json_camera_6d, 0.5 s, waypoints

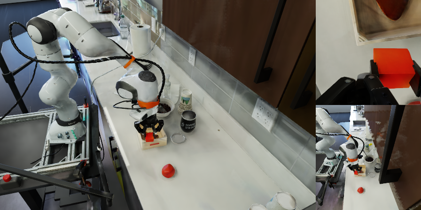R -41 148 1102, 0 76 64, 100 -5 7, 37. Camera 925, 0 -78 -63
{"arm": {"position": [-0.041, 0.148, 1.102], "rotation": [-0.085, -0.643, 0.761, 0.996, -0.054, 0.065], "gripper": 0.037}}

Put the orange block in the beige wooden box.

{"arm": {"position": [-0.034, 0.083, 1.186], "rotation": [-0.226, -0.611, 0.758, 0.974, -0.138, 0.178], "gripper": 0.000}}
